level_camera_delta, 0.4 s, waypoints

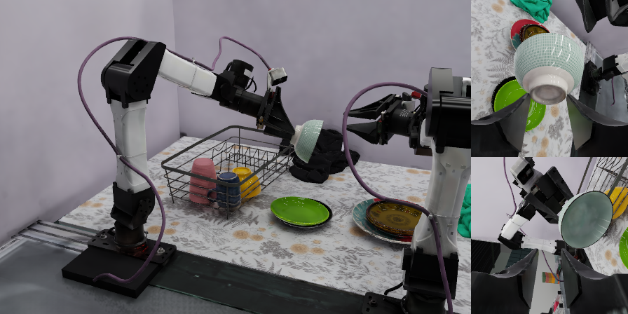R 268 303 968, -77 -1 63, 12 98 16, 32. L 139 356 1032, 94 26 -21, -3 -57 -82, 50. Camera 579, 0 38 92, 100 0 0

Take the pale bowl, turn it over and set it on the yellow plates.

R489495512504503502501 L511478494504507486456
